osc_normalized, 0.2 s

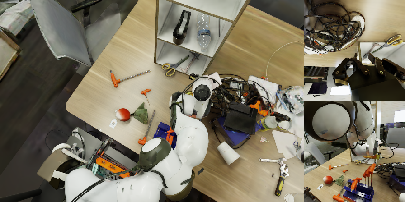R 783 -110 140, 53 10 -84, -18 98 0, 46. Camera 251 -115 1345, 22 13 -97, 54 -84 1

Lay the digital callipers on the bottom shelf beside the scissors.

[0.001, -0.001, -0.002, 0.005, -0.002, -0.001, -0.12]
